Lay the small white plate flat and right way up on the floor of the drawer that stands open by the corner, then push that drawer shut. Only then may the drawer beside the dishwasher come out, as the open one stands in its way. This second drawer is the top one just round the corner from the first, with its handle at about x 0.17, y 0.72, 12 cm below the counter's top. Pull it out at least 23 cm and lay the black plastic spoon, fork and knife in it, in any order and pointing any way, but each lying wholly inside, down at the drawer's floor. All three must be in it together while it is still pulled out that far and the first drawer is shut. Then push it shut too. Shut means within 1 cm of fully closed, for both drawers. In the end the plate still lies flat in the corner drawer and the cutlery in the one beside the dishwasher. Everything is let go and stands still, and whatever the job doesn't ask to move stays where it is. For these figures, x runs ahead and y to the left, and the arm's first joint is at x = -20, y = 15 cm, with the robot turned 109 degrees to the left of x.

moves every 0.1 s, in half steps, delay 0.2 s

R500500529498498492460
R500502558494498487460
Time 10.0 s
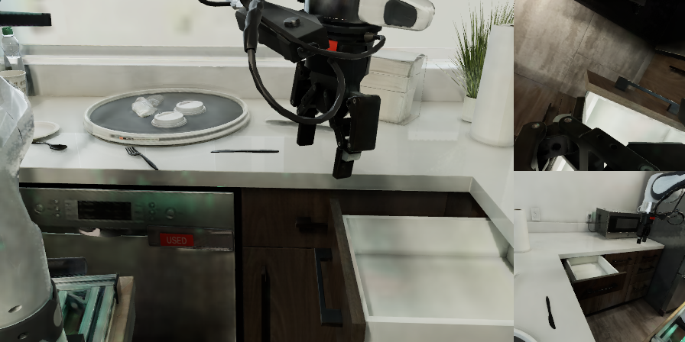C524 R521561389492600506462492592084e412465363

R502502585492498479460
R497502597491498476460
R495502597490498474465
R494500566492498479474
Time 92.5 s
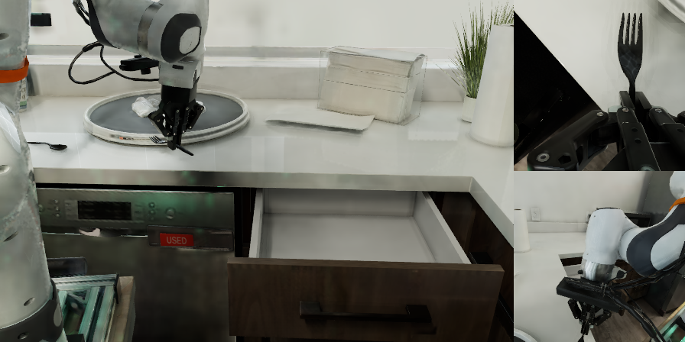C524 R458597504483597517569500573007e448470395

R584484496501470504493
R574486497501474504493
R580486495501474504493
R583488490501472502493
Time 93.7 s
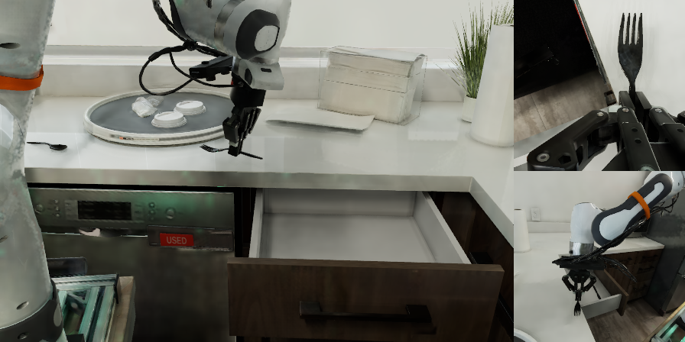C524 R493598496477597509540501592007e463476395

R581484455502476501493
R567482464502480501493
R567482458502482501493
R565484452501482502493
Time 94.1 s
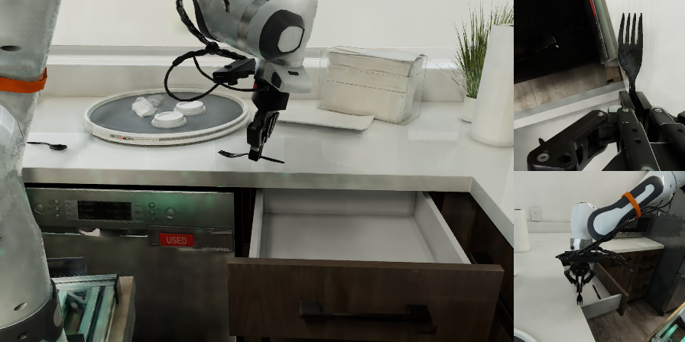C524 R503599490476597507532501595007e467477393

R571484444501482502493
R557482454502484501493
R558484450502484501493
R558484443502484501493
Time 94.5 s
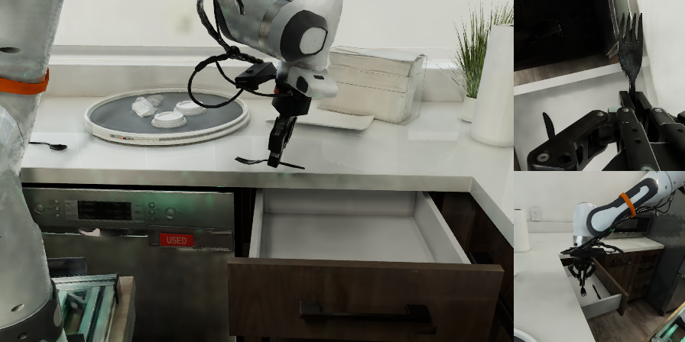C524 R513600483476597506527501596007e469478391

R562486434502484501493
R551484446502486501493
R553494445502488501493
R553502445501486502493
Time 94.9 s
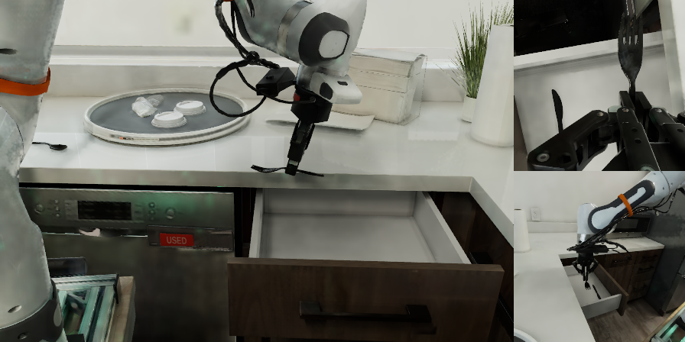C524 R521601474475597505522501598007e471479389

R557512439501486502493
R549508452502488501493
R544522458502488501493
R539536463502488501493
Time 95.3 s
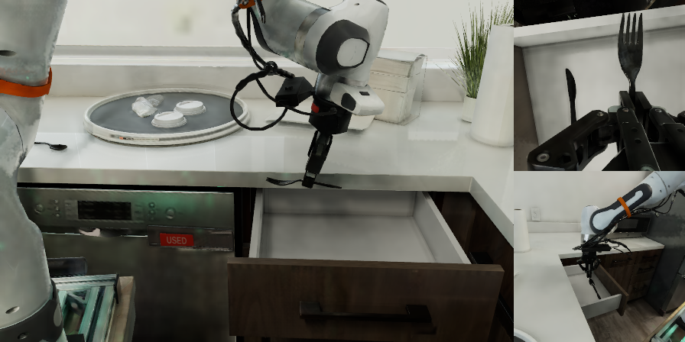C524 R528604465475597503518502598007e474480387

R542550465504488501493
R535540477506490500493
R532550487506492500493
R527558492506494498493
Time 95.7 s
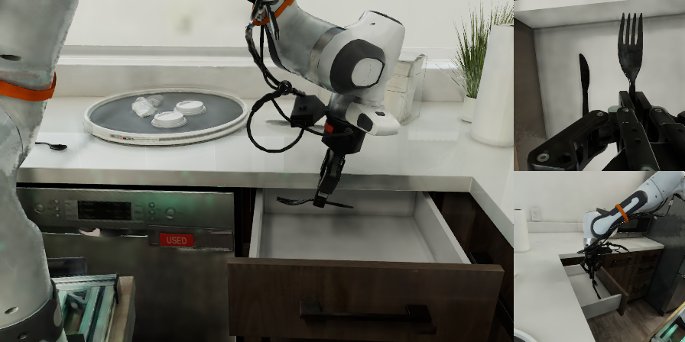C524 R532613459474596501515503599007e479483386

R524568497506494498493
R521554500506494498493
R518558505506494498493
R517558508503496497493
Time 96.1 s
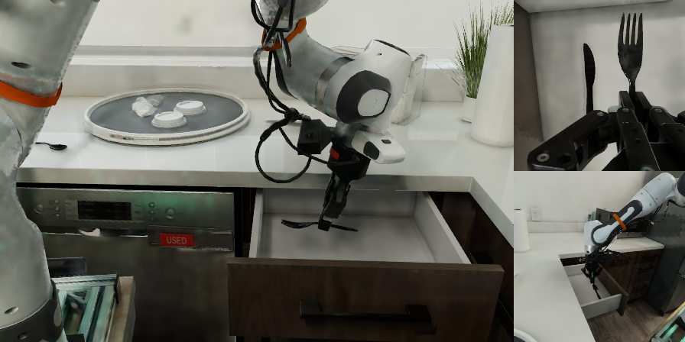C524 R534622457473596502514502599007e483488387

R517556509503496497493
R515550510503496497493
R518532511503496497493
R519522509503498497493
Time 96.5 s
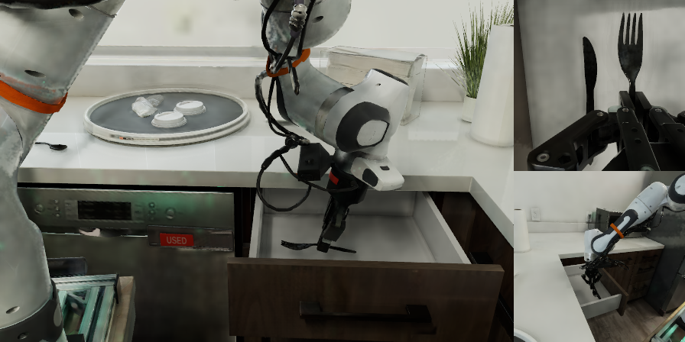C524 R534634456473596502513502599007e488493388

R519514509503498495493
R519510509503498495493
R519508507503498495493
R517506508
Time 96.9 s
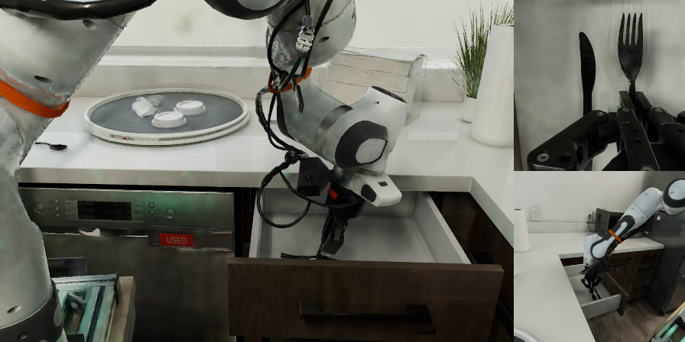C524 R534641457473596502513502599007e491498390

R519504507
R519504507
R519502507
R519498507
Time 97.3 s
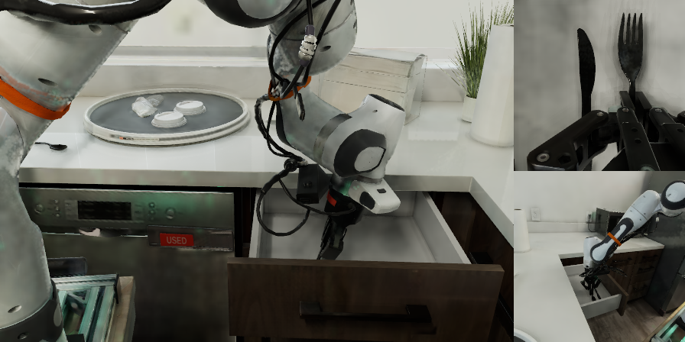C524 R534644457473596502513502599007e492500391

R517496508
R517496508
R516496506
R516496506
R514496506
R511496503
R507496502
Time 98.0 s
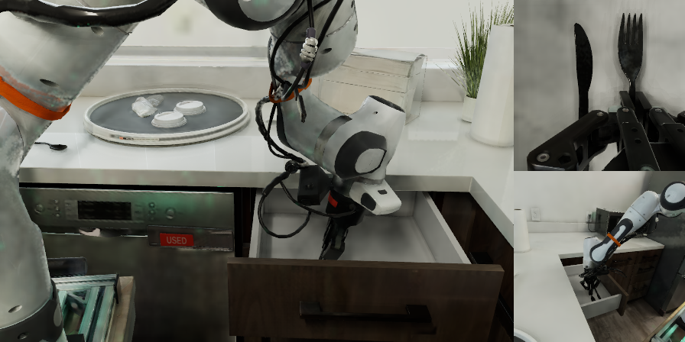C524 R535644457474597502513501599007e492500391

R502496499
R500496500
R498496499
R498496499
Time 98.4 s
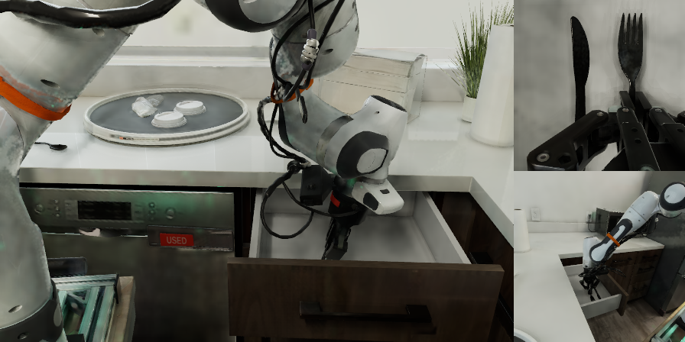C524 R536644458475597503513501599007e493501391

R498496499
R498496499
R498496499
R498496499
R498496499
R498496499
R498496499
R498496499
R498496499
R498496499
R498496499
R498496499
R498496499
R498498499
R496498499
R496498499
R496500499
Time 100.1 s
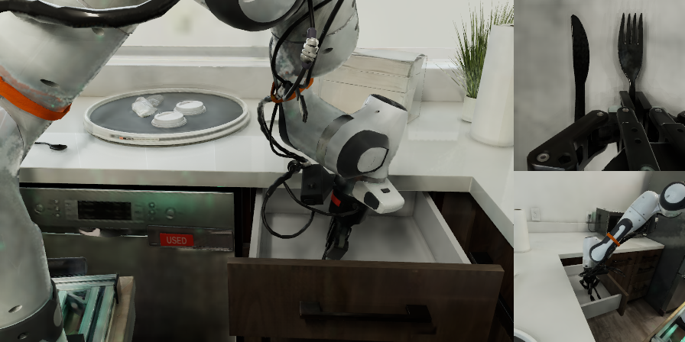C524 R536644458475597503512501599007e492500391

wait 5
R500498500501500502521
R500498500501500502521
R500498500501500502521
R500500500501500502512
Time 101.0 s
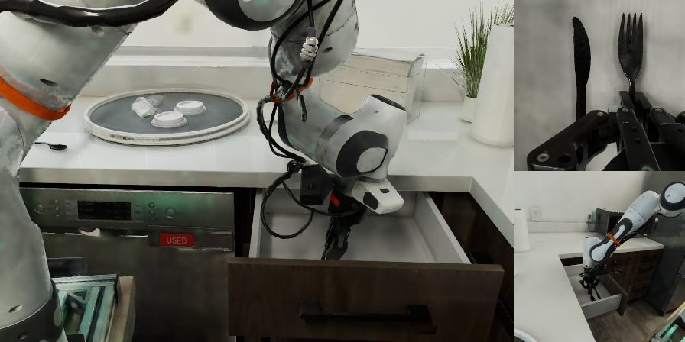C524 R536644458475597503512501599016e492500391

hold
hold
hold
hold
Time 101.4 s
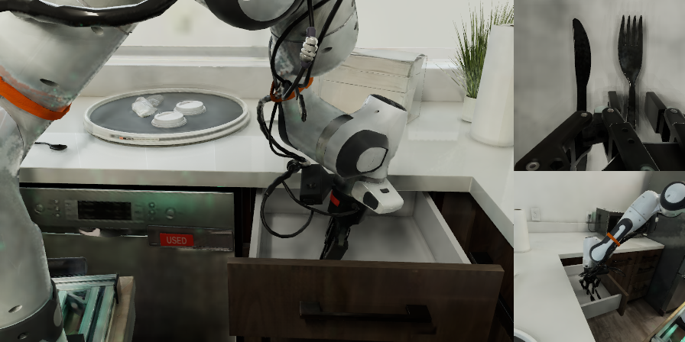C524 R536644458474597503512501599028e492500391

hold
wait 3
R501472502
R501446502
R501400502
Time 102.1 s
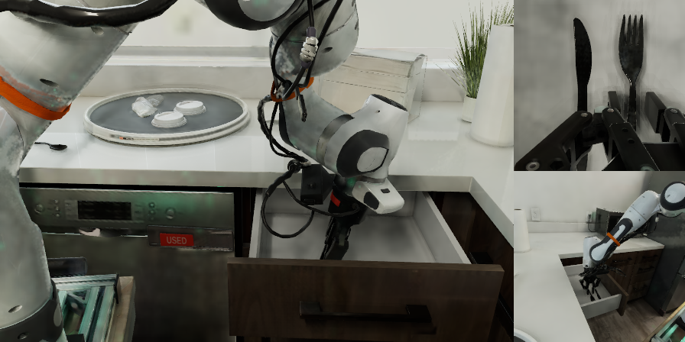C524 R536643457474596503512501599028e492500391

R500366500
R491346498
R482338497
R457348502501502502505
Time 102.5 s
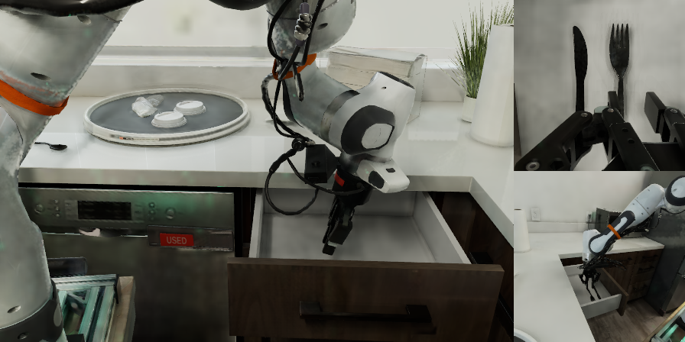C524 R537631459473596503512500599028e488494389

R435360506502504506505
R420396511503506510500
R414426513503508510500
R412450513503508512500
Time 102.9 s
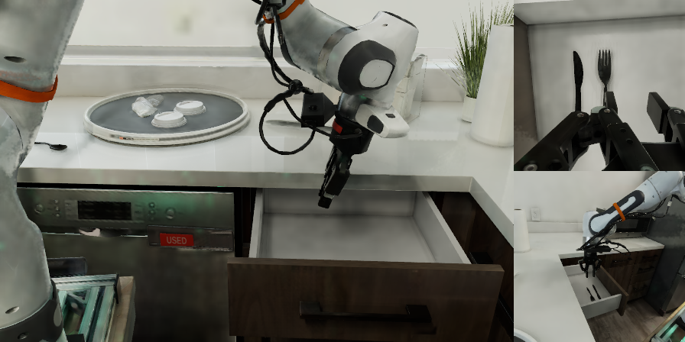C524 R531605463469595506514499599033e477482386

R435474505502506508500
R435486506502508508500
R431492512503510510500
R418492518503510512500
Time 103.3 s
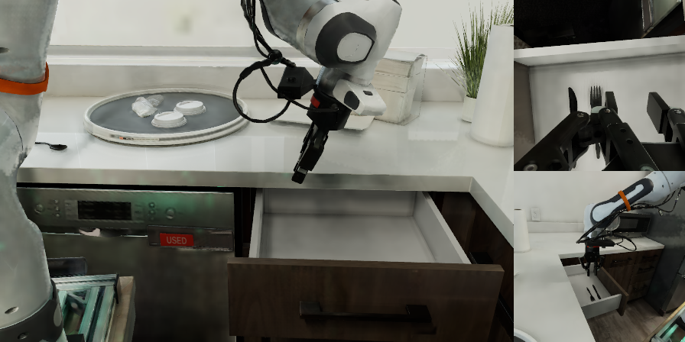C524 R519598467464593509516497599033e470477386

R437494512500508508500
R435494513500510508500
R430496516500512508500
R419498522501514510500
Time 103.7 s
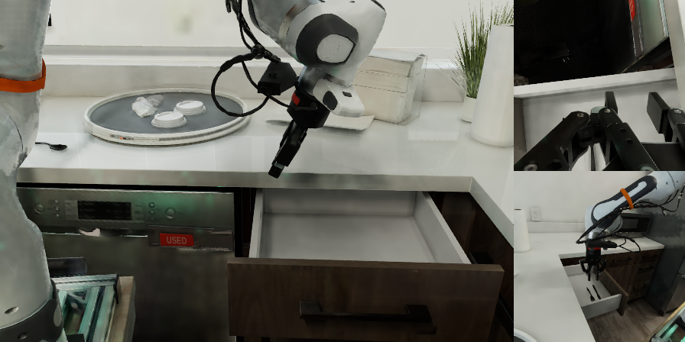C524 R508597471457590512519496598033e467475386

R437500514500512506500
R436500515500512506500
R433502520500514506500
R422502527502514508500
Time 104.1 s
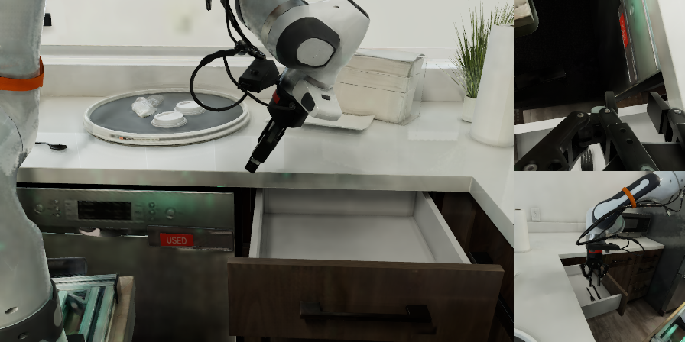C524 R497596475451586516522495597033e464474386

R441504519501512504500
R440504522501512502500
R436504523501514504500
R425504528502514506500
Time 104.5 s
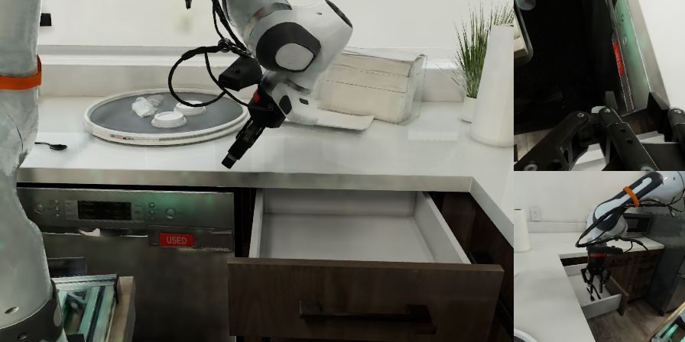C524 R486595479445581519526494596033e462473387

R444506521499512502500
R442508521499512502500
R438506524499514504500
R427506530502514506500
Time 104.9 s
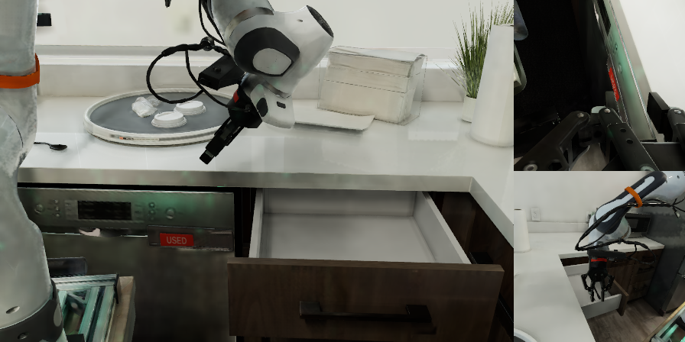C524 R474595483440577523529494595033e460472388

R445508520501512502500
R444508521501512502500
R438508522501512504500
R429506527502512506500
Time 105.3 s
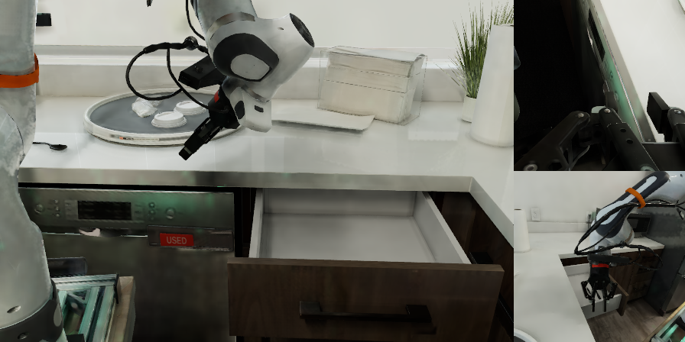C524 R463594488436572527534494594033e458472389

R445508518501510502500
R444510521501510502500
R440510524501512504500
R429510527502512506500
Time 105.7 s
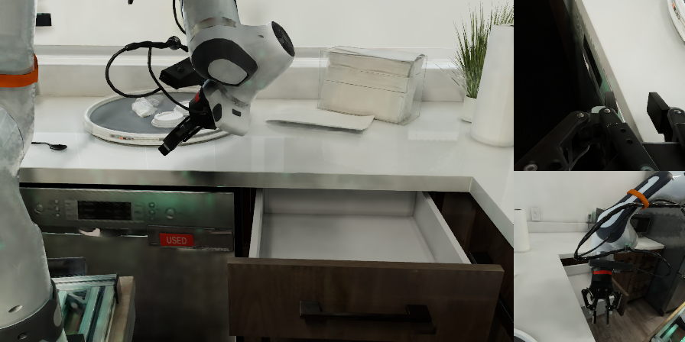C524 R454594492433567531537495593033e457471390

R445512520501510502500
R442512521499510504500
R439512526500512506500
R428512532502512508500
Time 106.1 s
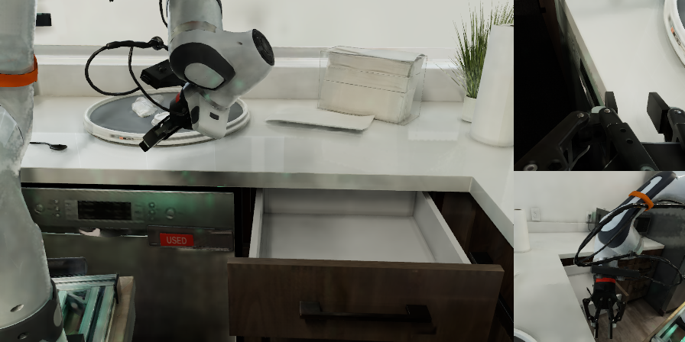C524 R442593497430562535541495591033e455471391

R445516525501510504500
R441518526500510506500
R438516529500510508500
R427516534501512510500
